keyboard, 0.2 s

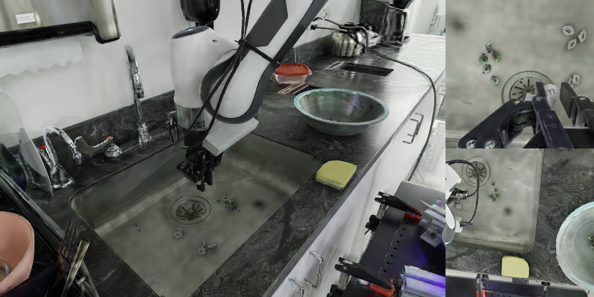R -57 426 547, 0 100 2, -63 2 -77, 21. Camera 572, -2 52 86, 100 3 0

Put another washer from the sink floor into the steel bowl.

> d28 r21 w19 e1 x21
